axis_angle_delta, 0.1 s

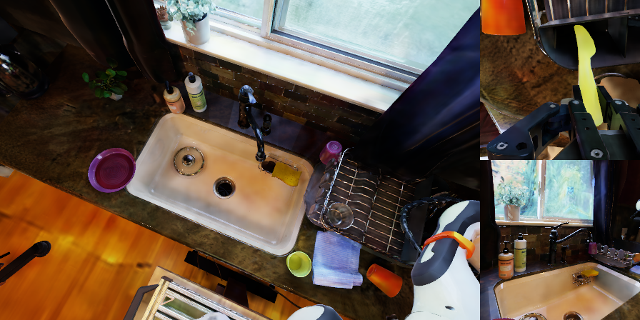R 519 -525 213, -4 -21 -98, 99 -16 -1, 22. Camera 306 55 912, 31 13 -94, 41 -91 1

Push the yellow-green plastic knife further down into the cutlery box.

position: 0.0 0.0 0.0; rotation: -0.45 -0.75 0.48 0.1; gripper: 0.0
